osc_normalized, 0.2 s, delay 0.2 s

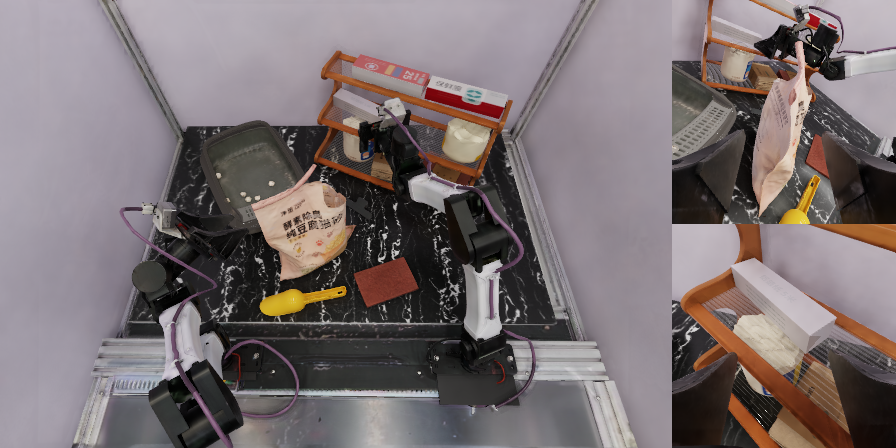R 588 -84 194, 95 31 -3, 31 -95 6, 84. L 229 246 264, 73 -66 18, -66 -63 41, 74. Camera -174 4 948, 51 2 -86, 1 -100 -2

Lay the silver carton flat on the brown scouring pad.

[0.056, -0.008, 0.006, -0.008, -0.013, -0.019, -0.98, 0.000, 0.000, 0.000, 0.000, 0.000, 0.000, -0.76]
